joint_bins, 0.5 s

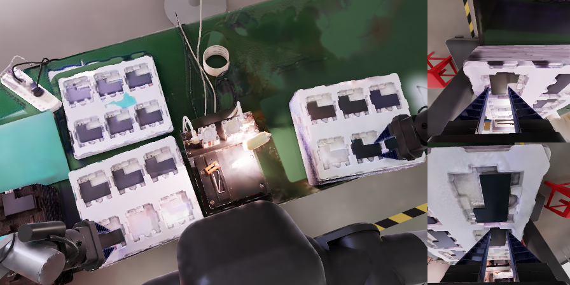R joints 14 -78 -16 -75 -101 85 -18, 205 -532 111, 3 25 -97, -99 13 0, 38. L joints -41 107 -69 -134 92 39 -39, 205 275 100, 1 -25 -97, 100 5 0, 45. Camera 129 -1 1085, 24 -8 -97, -31 -95 0

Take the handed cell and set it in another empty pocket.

148 126 101 106 110 141 140 55 106 131 149 113 146 156 107 132
